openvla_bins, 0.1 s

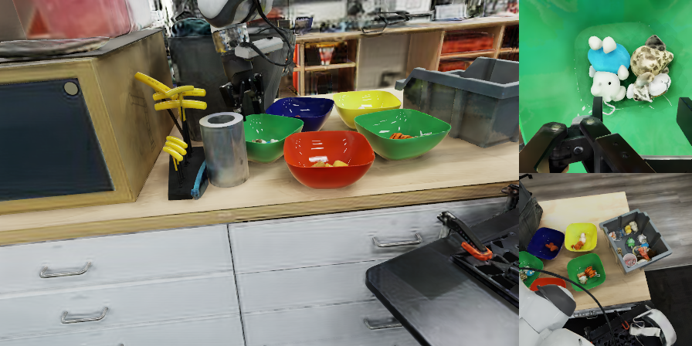R -25 -157 873, 24 90 37, -64 43 -64, 60. Camera 397, -8 -87 -48

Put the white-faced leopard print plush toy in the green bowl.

128 128 128 128 127 128 176
